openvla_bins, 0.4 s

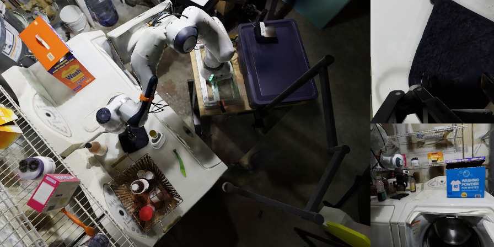R -328 56 1155, 4 25 97, 75 63 -20, 66. Camera 1192, 0 -25 -97

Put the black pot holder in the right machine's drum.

128 137 135 128 128 129 203
